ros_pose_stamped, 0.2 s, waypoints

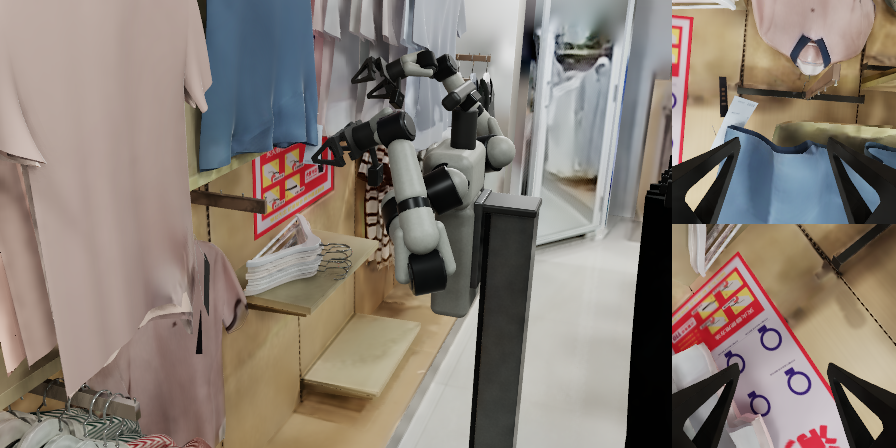R 347 -273 581, 88 10 -47, 22 80 57, 89. L 246 222 521, 90 -2 -43, -1 100 -8, 89. Camera -392 1670 929, 37 -87 -34, -92 -39 0
right_pose: {position: {x: 0.3465, y: -0.2727, z: 0.5807}, orientation: {x: 0.248, y: 0.821, z: 0.202, w: 0.473}}
right_gripper: {position: 0.0893}
left_pose: {position: {x: 0.2462, y: 0.2223, z: 0.5208}, orientation: {x: -0.025, y: 0.845, z: -0.029, w: 0.533}}
left_gripper: {position: 0.0893}

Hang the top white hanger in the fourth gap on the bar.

right_pose: {position: {x: 0.3741, y: -0.2828, z: 0.5770}, orientation: {x: 0.303, y: 0.813, z: 0.248, w: 0.431}}
left_gripper: {position: 0.0891}
